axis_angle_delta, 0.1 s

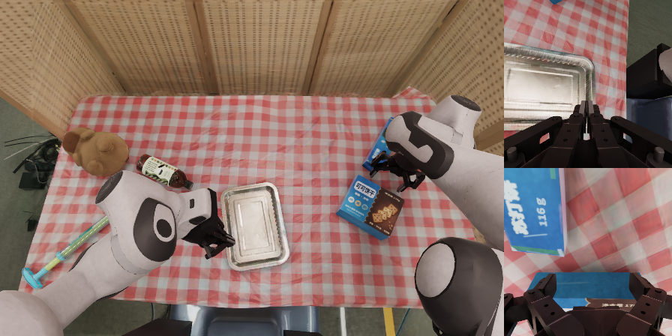R 574 -447 49, -28 15 -95, -47 -88 0, 85. L 339 27 169, -15 -59 -79, -92 -21 33, 2. Camera 267 -36 884, 36 2 -93, 8 -100 0

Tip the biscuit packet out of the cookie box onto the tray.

right position: -1.5 0.9 -1.3; rotation: -0.58 -0.81 -0.03 0.7; gripper: 8.5
left position: 0.6 -3.9 -1.3; rotation: 0.53 0.79 0.31 1.0; gripper: 0.0
